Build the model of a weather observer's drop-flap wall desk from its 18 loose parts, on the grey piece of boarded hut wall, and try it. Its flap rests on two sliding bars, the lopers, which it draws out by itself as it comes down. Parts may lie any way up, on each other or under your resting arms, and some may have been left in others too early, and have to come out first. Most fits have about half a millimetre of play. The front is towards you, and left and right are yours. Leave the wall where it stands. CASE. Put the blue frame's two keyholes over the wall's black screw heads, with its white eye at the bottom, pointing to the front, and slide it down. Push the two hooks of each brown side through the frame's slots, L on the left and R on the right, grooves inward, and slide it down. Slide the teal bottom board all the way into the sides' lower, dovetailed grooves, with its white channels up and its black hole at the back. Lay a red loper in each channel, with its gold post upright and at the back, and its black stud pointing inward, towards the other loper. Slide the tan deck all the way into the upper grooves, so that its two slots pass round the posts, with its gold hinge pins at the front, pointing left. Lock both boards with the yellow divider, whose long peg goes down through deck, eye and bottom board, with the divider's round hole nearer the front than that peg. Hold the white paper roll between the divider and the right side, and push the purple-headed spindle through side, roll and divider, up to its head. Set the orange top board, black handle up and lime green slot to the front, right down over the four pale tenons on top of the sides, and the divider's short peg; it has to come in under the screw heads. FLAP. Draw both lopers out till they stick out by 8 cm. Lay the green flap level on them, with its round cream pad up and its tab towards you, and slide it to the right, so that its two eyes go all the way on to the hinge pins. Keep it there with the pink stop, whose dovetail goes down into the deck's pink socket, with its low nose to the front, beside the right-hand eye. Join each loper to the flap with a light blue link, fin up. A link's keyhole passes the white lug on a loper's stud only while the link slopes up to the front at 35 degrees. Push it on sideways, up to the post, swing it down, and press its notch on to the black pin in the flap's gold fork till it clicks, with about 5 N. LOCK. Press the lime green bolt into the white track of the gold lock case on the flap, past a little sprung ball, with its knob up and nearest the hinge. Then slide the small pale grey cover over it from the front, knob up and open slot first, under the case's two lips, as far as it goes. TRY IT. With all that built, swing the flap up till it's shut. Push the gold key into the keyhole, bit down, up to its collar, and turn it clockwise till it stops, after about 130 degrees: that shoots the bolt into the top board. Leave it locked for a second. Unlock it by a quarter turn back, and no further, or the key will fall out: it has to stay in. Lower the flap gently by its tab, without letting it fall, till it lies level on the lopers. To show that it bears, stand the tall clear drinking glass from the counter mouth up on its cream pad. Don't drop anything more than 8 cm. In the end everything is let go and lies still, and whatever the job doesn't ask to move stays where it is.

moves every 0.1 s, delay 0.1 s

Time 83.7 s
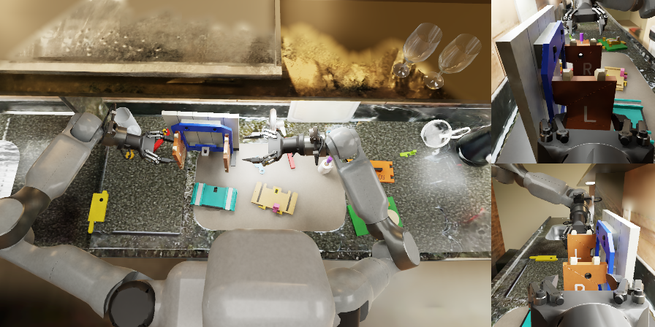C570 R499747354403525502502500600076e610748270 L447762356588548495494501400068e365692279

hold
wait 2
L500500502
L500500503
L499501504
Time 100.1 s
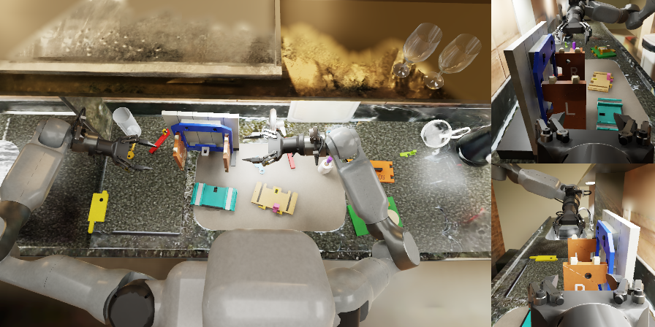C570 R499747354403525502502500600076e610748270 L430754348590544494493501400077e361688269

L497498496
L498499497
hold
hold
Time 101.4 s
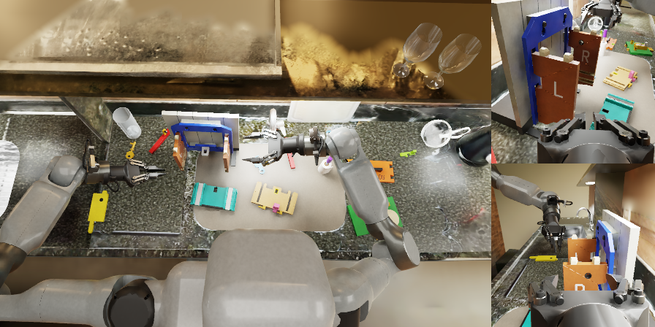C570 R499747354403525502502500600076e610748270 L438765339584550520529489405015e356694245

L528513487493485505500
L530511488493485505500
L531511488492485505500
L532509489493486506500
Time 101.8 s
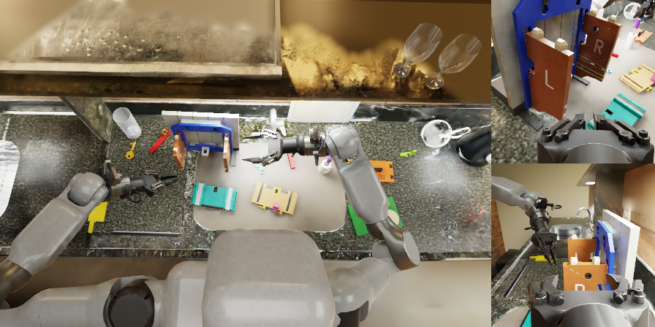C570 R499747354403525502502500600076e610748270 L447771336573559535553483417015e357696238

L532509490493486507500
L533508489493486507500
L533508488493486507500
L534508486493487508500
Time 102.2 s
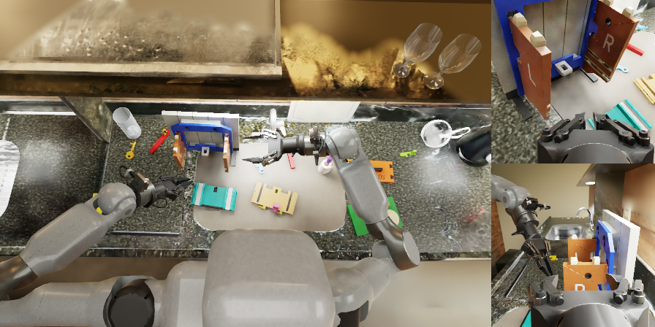C570 R499747354403525502502500600076e610748270 L458775335556570545574483435015e357694245

L533508486493487509500
L533507484494487508500
L532506483495486508500
L531507479496487508500
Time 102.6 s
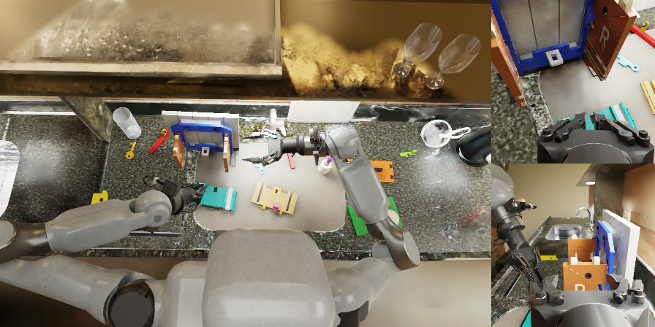C570 R499747354403525502502500600076e610748270 L470779331535580548589488456015e363689272

L527506478497489507500
L521505481497492505500
L515504485498494504500
L511504487499495503500
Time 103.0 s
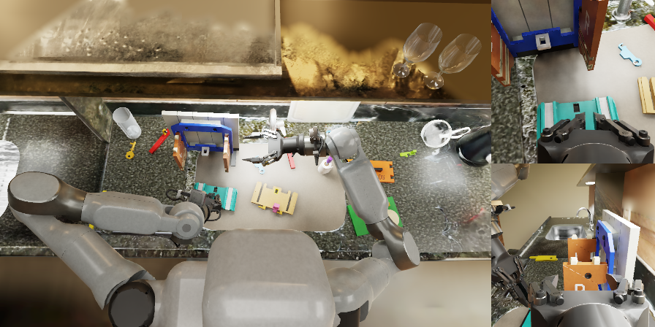C570 R499747354403525502502500600076e610748270 L479781324518585549596495472015e379689300

L510504487499496502500
L508503489499496501500
L507502491499497501500e524492518
L505502493499498501500e523486517
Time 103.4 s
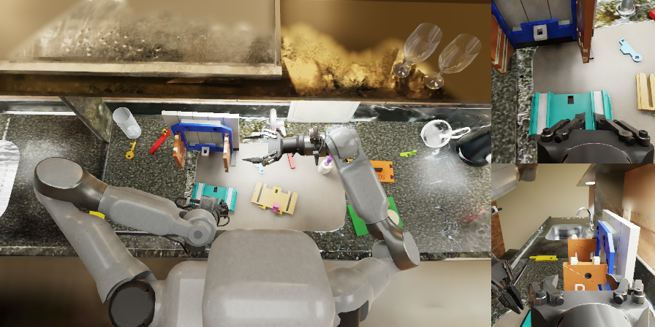C570 R499747354403525502502500600076e610748270 L482782320513586549598498479015e389691309

L503501497500498501500
L502502496500498501500
L502502496500498501500e520487512
L503502495500498501500e523482513
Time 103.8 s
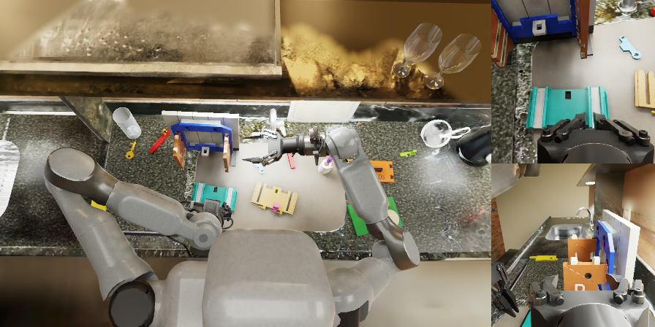C570 R499747354403525502502500600076e610748270 L484783318510586549598499482015e396687314

L502501498
hold
Le506494503
Le505494502
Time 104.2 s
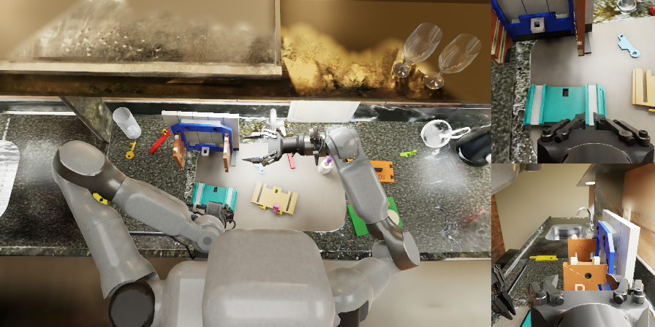C570 R499747354403525502502500600076e610748270 L485783316509586550599500483015e401684317

hold
hold
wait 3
L500510502499499501500
L500520503
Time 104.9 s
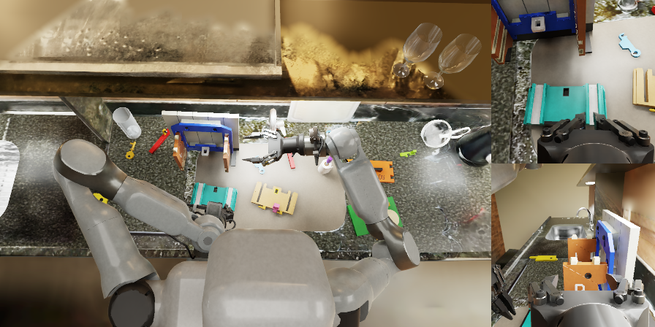C570 R499747354403525502502500600076e610748270 L485784317508586550599500483015e403683318

L500525503e514504507
L500525503e515503508
L499517503
L499510502
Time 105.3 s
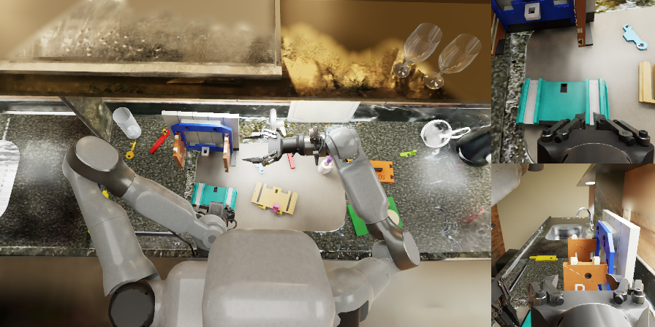C570 R499747354403525502502500600076e610748270 L485793318508587549599500484015e407685320

L500508500
L500508500
L500508500e507500503
L500507500e507499503
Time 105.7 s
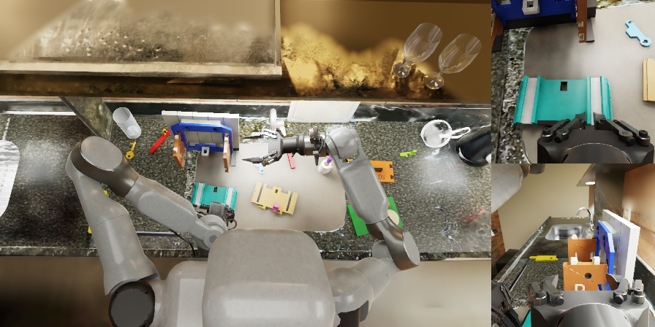C570 R499747354403525502502500600076e610748270 L485796318508587549599500484015e408686321

L499504501
hold
L501500500500500500486
L501500500500500500486
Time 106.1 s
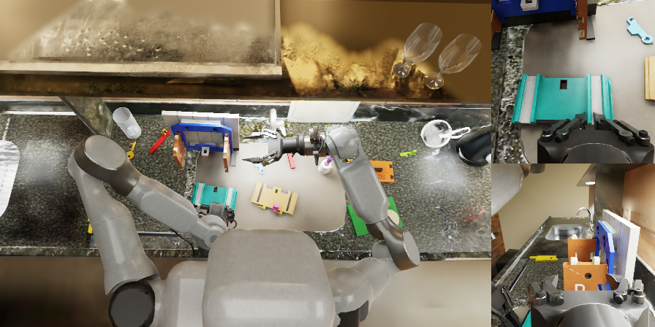C570 R499747354403525502502500600076e610748270 L485797319507587549599501484011e410686321

L500500500500500500494
L500500500500500500495
L500500500500500500495
L500498500
L500495500
L500488500
L501482501
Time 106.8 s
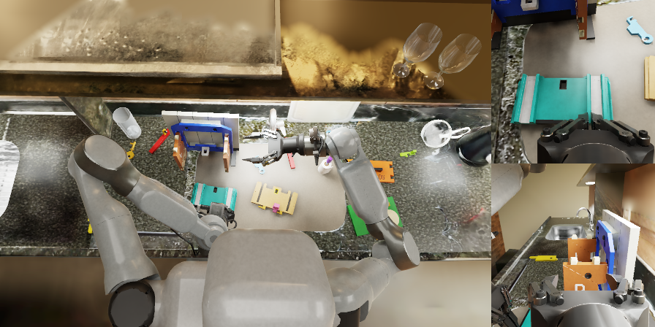C570 R499747354403525502502500600076e610748270 L484797318507587549599501484007e409685321

L502466501
L501452501
L503466502
L503488502e501487498
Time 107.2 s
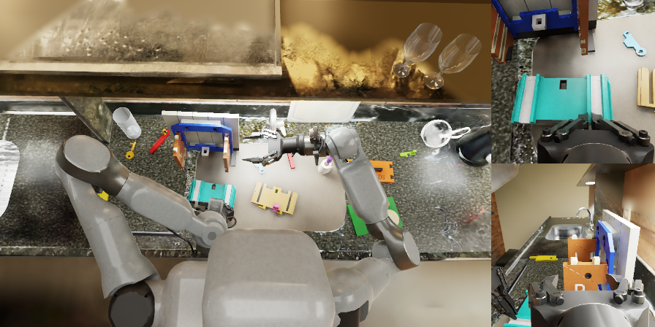C570 R499747354403525502502500600076e610748270 L484784318507587548599501484007e405677318

Le504493500
hold
hold
hold
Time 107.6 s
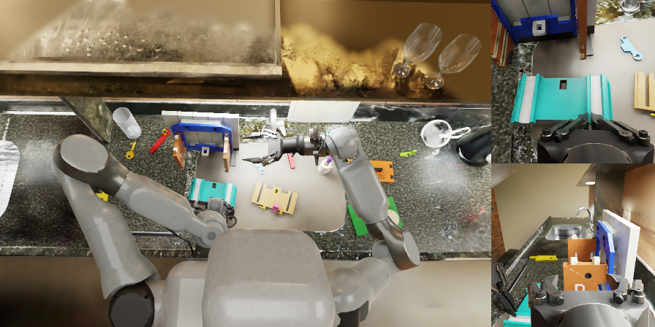C570 R499747354403525502502500600076e610748270 L485782319507587549599501484007e405675318

L494499508500496500495
L489500514500492501495
L489500515500492501495e500493498
L491498511501493500495e498491497
L491497509501494500495
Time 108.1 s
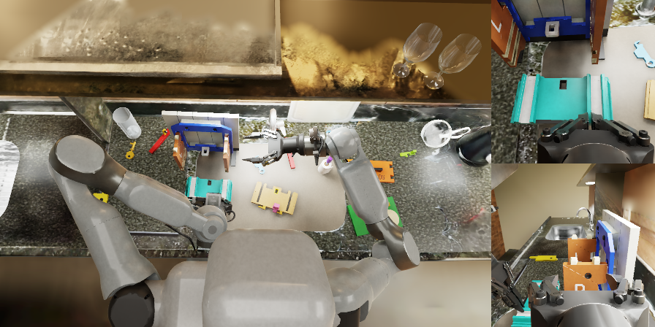C570 R499747354403525502502500600076e610748270 L481782322502587549600501493007e404673317

L491498505500495499495
L492497506500495499495
L495498504500496499495
L498499504
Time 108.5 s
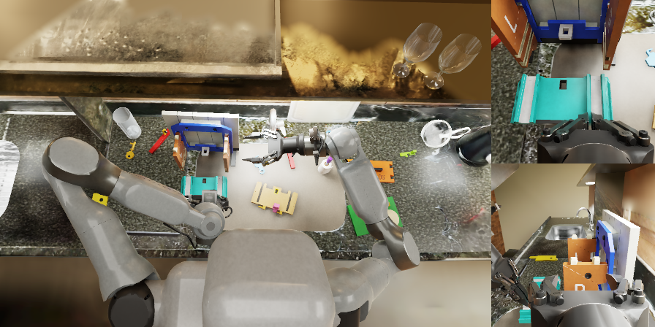C570 R499747354403525502502500600076e610748270 L478782324500587549600501500007e401673315

L500499506
L501499507
L501499507
L500499505
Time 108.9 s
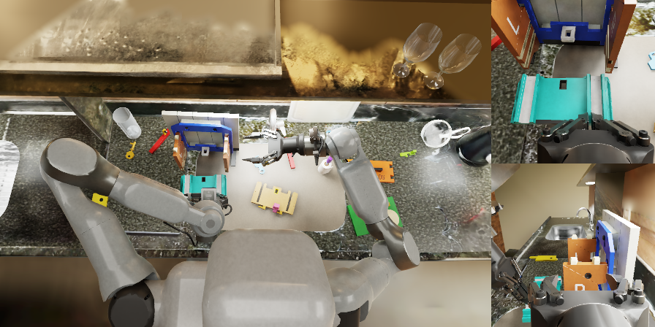C570 R499747354403525502502500600076e610748270 L477782326499587549600500501007e401673315

L500499503
L501499502e503496500
L501499502
hold
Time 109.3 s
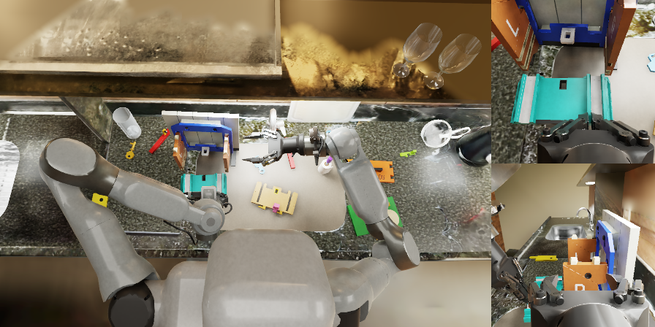C570 R499747354403525502502500600076e610748270 L478781327499587549600500501007e401672315

hold
hold
L500500502
L500500503501501500495
L499499504
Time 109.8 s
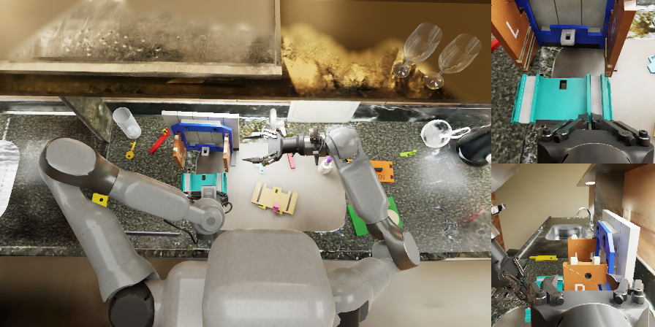C570 R499747354403525502502500600076e610748270 L478781328499587549600500501007e401672314

L499499504
L500499504
L500500503
L500500503
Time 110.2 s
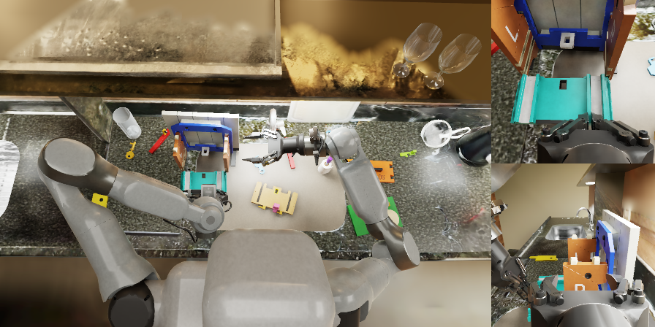C570 R499747354403525502502500600076e610748270 L477781329500587550600500500007e400671314

L500500503
L500500503
L500500503
L500499503
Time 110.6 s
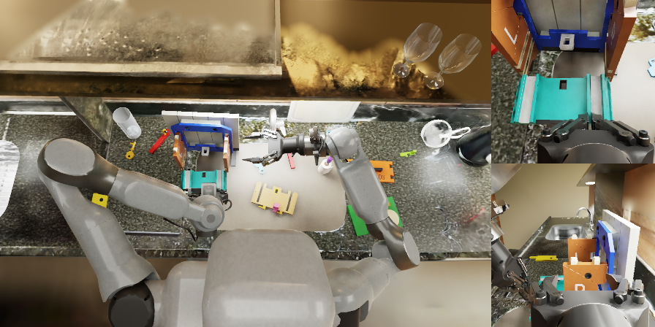C570 R499747354403525502502500600076e610748270 L478781330500587550600500500007e400671314

L500499503
L500499504
L500500505
L500500506
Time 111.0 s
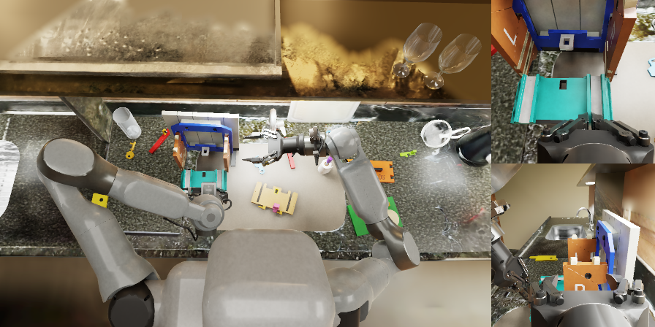C570 R499747354403525502502500600076e610748270 L478781330500587550600500500007e400671314

L500499507
L500500500500500500495
hold
hold
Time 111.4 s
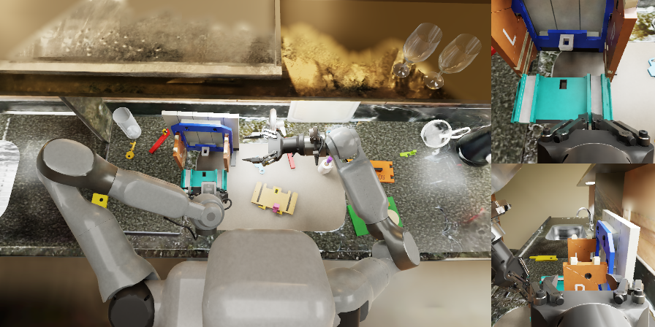C570 R499747354403525502502500600076e610748270 L478781330500587549600500500007e400671314

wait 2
L500500498
L500500496
L500500494
L500501494
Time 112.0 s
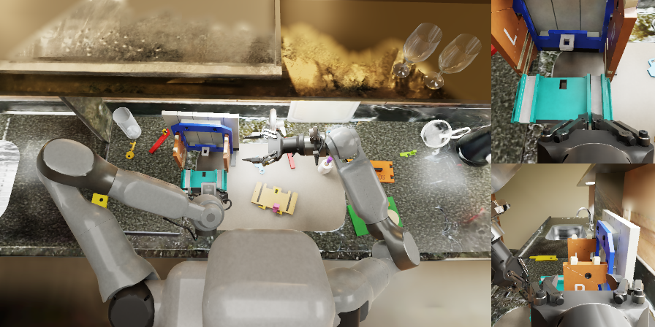C570 R499747354403525502502500600076e610748270 L478781330500587550600500500007e400671314

L500501495
L500501494
L500501494
L500501494
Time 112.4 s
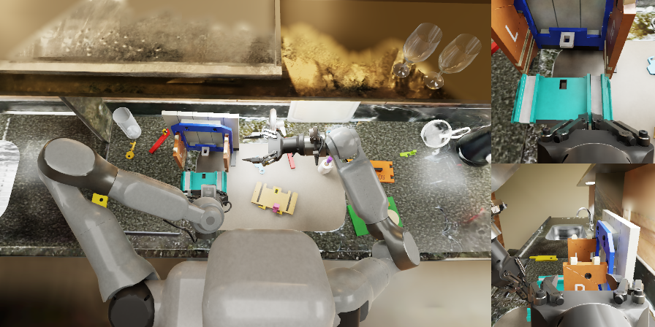C570 R499747354403525502502500600076e610748270 L478781328500587550600500500007e400671314

L498500495499502500495
L497500495499504500495
L496499496499504500495
L498499497
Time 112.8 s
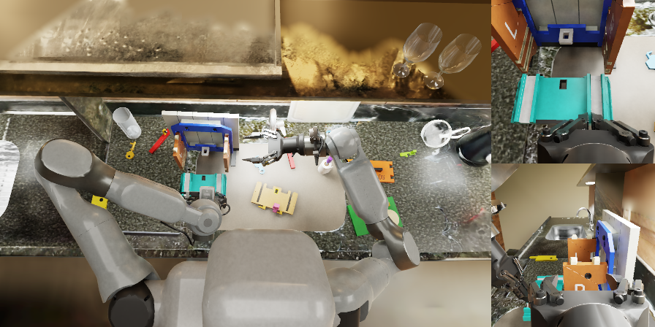C570 R499747354403525502502500600076e610748270 L477781326502587549600500496007e399671313

L499499501
L500500504
L500500505
L500500505
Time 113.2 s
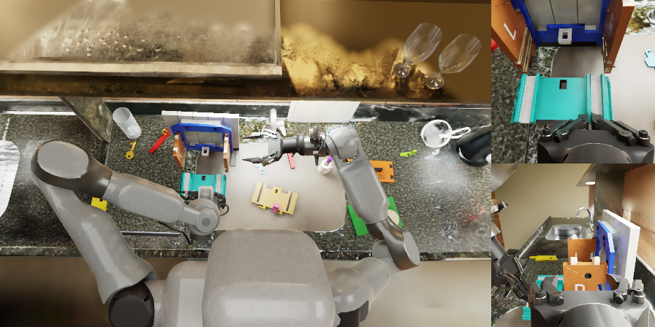C570 R499747354403525502502500600076e610748270 L477781326502587548600500495007e397670312

L500500503
hold
hold
hold
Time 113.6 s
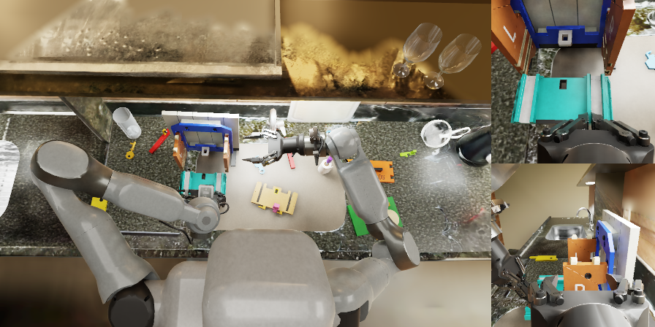C570 R499747354403525502502500600076e610748270 L477781327502587548600500495007e398670312

L500499500501499500495
L501499499501497501495
L503500499500497501495
L505501500500497500495
L503500502
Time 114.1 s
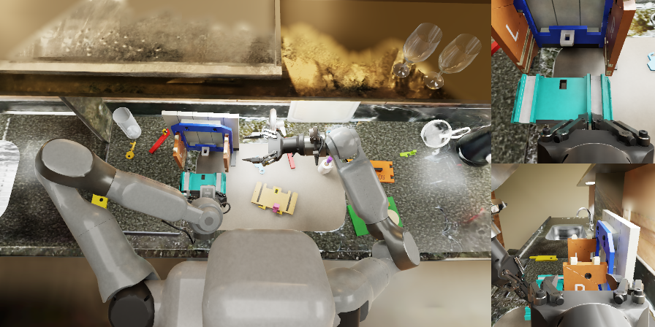C570 R499747354403525502502500600076e610748270 L477781327500587549600501499007e400670314

L502500501500498500495
L501500502
L501500504
L501500504
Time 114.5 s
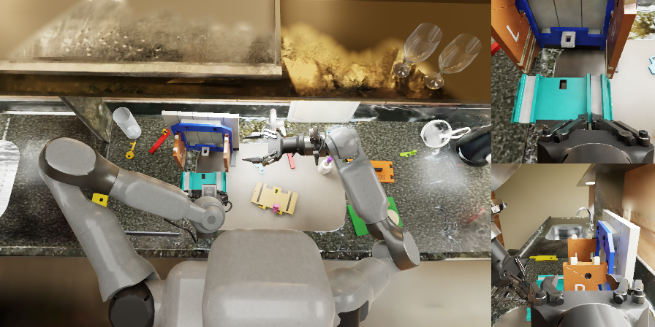C570 R499747354403525502502500600076e610748270 L477781328498587549600501501007e401671314

L501500503
L501500502
L501500502
L501500503
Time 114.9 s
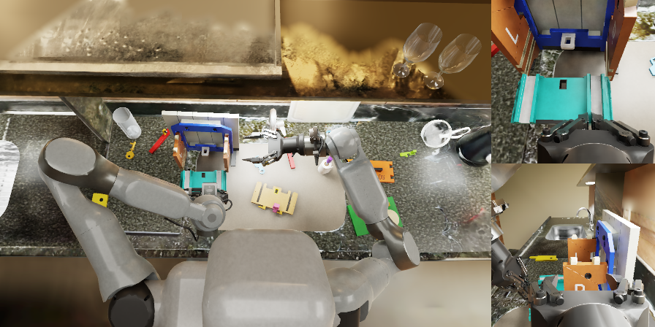C570 R499747354403525502502500600076e610748270 L477781330498587549600502501007e401671314

L501500503
L501500503
L501499503
L501499503
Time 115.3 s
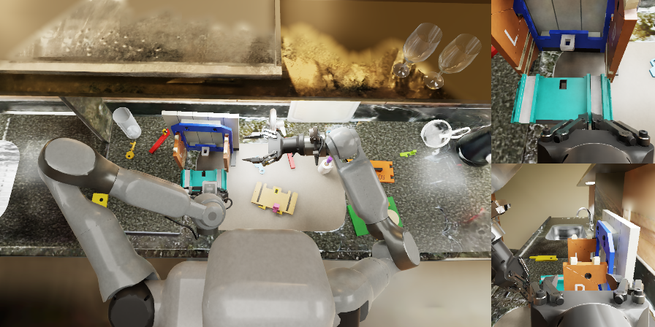C570 R499747354403525502502500600076e610748270 L477781330498587549600502501007e401671314

L501499504
L501500505
L500500506
L500499506
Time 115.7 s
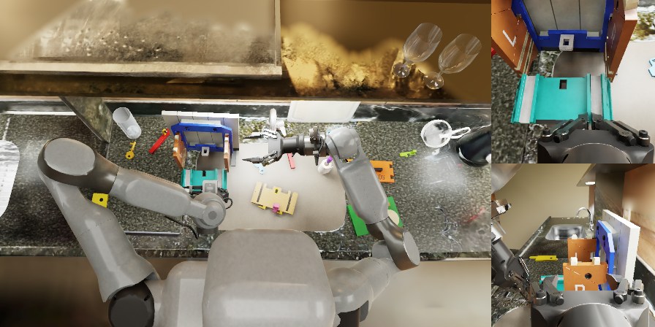C570 R499747354403525502502500600076e610748270 L478781331499587548600502500007e401671314

L500500500500500500495
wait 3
L500500499
L501499498500499499495
L501499498
L502499497
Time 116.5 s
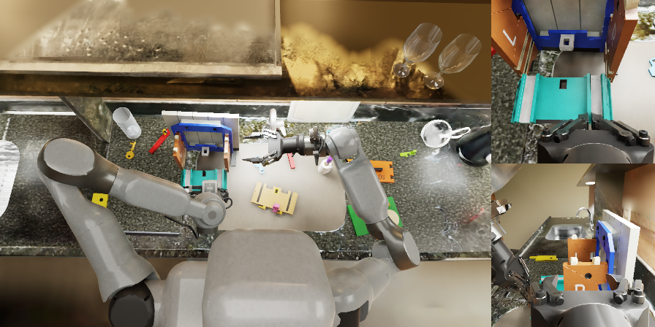C570 R499747354403525502502500600076e610748270 L478781330499588548600501500007e400671314

L502499498
L501499498
L501500498
L501500498
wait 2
L501499499499499499495
L502499498
